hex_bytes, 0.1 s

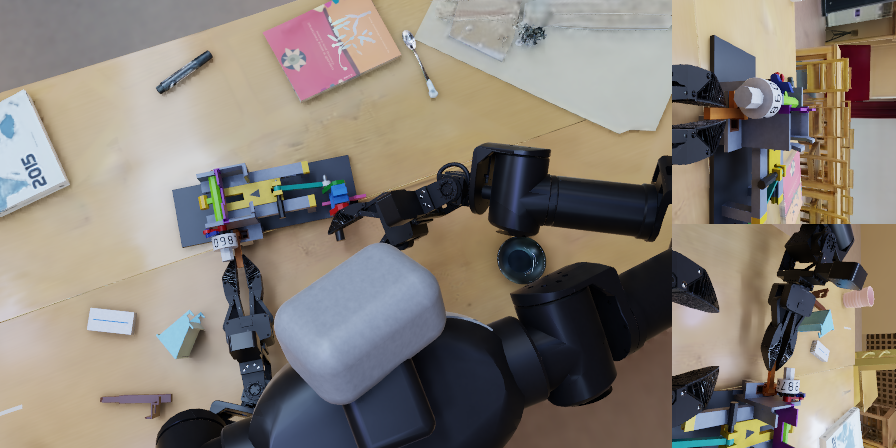R 4 1244 160, -74 61 -28, -35 0 94, 55. L -178 1337 147, -19 25 95, 98 0 19, 12. Camera 1403, 0 99 16, 100 0 0

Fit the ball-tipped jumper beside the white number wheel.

80080080080080080068580181D8037F4800802FFF
